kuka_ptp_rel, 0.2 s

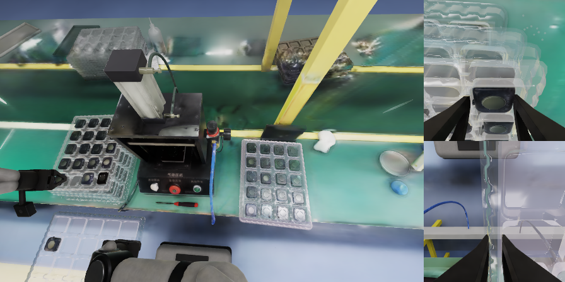R joints -60 14 -96 -104 -38 2 -68, 254 91 69, -1 -1 -100, 1 100 -1, 12. L joints -38 58 -42 -70 -108 -53 1, 458 432 79, 26 1 -97, -5 100 -1, 43. Camera 350 -176 671, 43 7 -90, 6 -100 -5

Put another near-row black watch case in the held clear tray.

R: GRIP(0.0)
L: PTP_REL {A1 0.01, A2 -0.08, A3 0.20, A4 0.26, A5 -0.31, A6 -0.04, A7 0.29}
L: GRIP(24.9)
